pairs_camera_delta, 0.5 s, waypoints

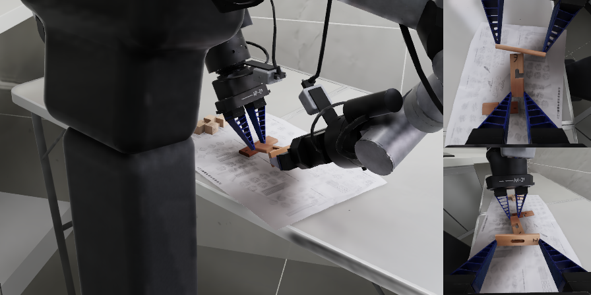R 131 9 1237, -48 5 88, 83 -29 47, 90. L 70 -9 1312, 37 93 6, -71 33 -62, 28. Camera 643, 0 -89 -46

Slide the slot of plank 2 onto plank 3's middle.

R: position x=+5 y=+3 z=+6 rotation rx=+0.9 ry=+0.1 rz=-0.1 grip=-11 | L: position x=+0 y=+0 z=+1 rotation rx=+0.2 ry=-0.1 rz=+0.1 grip=-11
